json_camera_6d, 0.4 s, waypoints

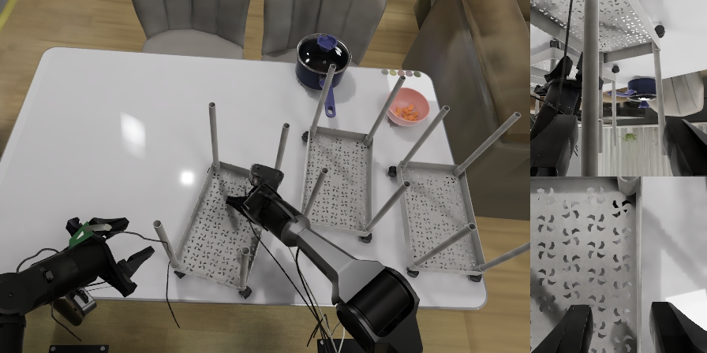R -9 83 894, -4 17 98, 96 28 -1, 33. L -232 111 681, 50 -23 83, -70 -67 24, 52. Camera 919, 8 -48 -88
{"right": {"position": [-0.009, 0.083, 0.894], "rotation": [0.282, -0.943, 0.175, 0.959, 0.284, -0.015], "gripper": 0.033}, "left": {"position": [-0.232, 0.111, 0.681], "rotation": [-0.503, 0.706, 0.499, -0.704, -0.669, 0.236], "gripper": 0.052}}

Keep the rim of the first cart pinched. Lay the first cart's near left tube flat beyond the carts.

{"right": {"position": [0.006, 0.075, 0.873], "rotation": [0.299, -0.942, 0.154, 0.954, 0.297, -0.040], "gripper": 0.033}, "left": {"position": [-0.215, 0.110, 0.664], "rotation": [-0.462, 0.708, 0.534, -0.678, -0.670, 0.302], "gripper": 0.051}}
